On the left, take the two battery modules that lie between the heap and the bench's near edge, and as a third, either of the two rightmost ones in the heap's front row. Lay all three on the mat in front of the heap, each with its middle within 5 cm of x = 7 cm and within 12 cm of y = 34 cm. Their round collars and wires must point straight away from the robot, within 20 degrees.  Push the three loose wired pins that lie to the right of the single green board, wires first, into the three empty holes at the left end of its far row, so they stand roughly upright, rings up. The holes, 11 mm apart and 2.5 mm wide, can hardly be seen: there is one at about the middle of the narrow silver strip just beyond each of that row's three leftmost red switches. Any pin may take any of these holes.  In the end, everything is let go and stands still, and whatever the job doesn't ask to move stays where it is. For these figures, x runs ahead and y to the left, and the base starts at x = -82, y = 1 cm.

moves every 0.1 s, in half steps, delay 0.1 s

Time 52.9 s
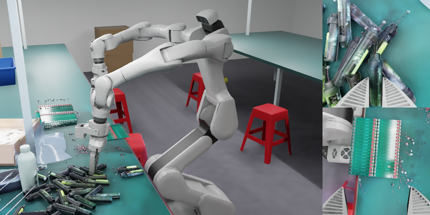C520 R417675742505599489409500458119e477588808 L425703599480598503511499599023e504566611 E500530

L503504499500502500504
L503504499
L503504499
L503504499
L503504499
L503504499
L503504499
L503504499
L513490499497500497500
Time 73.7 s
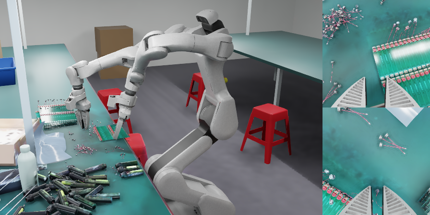C520 R392703729507599511415500552020e466610731 L439701689465594497490499600038e496558638 E500530

hold
hold
R500502500497500501480e507506494
R500502500497500501480e507506494
R504502495500500500495
R502500494500500500495
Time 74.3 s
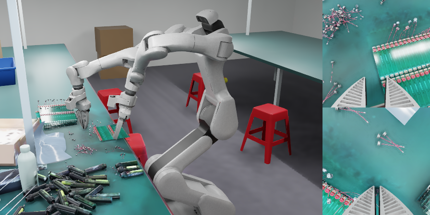C520 R391703730506599512415499552006e467611730 L439701689465594497490499600038e496558638 E500530

R501500496498500499495
R501500496
R501500496
R501500496
R502500494
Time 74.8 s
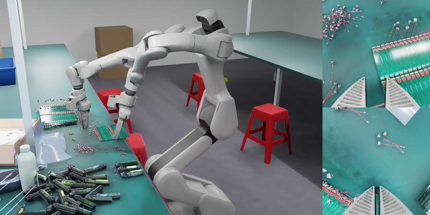C520 R391703730507599512415499552006e466610731 L439701689465594497490499600038e496558638 E500530

R502500494
R501500496
R501500496
R501500496
R498490495503494497495
R496480494506486496495
R491470495506484496495e472460528
R484468503508484496495
R485454501499478502495
R485448501492472504495
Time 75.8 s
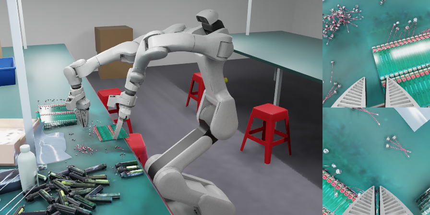C520 R391698729509598518408502538006e460599742 L439701689465594497490499600038e496558638 E500530

R488444498486470508495e456380646
R494430500484466509495e473390648
R490440503486476508495e488428602
R488462504492492505495e498466551
R488486504
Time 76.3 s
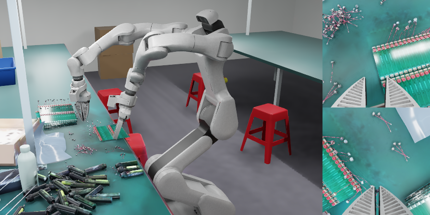C520 R391689729504599511402501520006e454583760 L439701689465594497490499600038e496558638 E500530

R489496502
R489496500
R489496500
R489496500
R494498500
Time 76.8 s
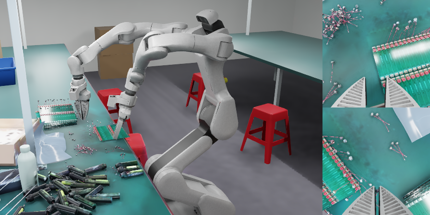C520 R391689729503599511402501521006e454582762 L439701689465594497490499600038e496558638 E500530

hold
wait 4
R506490485485502499495
R510482472471506498495
R514482473463512497495
R514486473461512496495
